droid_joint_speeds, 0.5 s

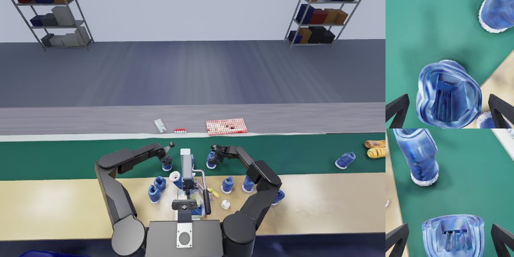R joints -62 40 73 -63 -58 47 27, 547 -177 128, 26 66 -70, 94 -34 3, 93. L joints 85 -32 -111 76 89 -6 -51, 536 146 125, 16 -20 -97, -78 -62 0, 92. Camera -115 -26 1227, 64 -2 -77, -3 -100 0

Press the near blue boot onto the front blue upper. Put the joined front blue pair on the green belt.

[0.01, 0.00, 0.00, 0.01, 0.00, 0.00, -0.02, 0.06, -0.05, -0.10, 0.03, 0.05, -0.11, -0.12, 0.29, 0.06]
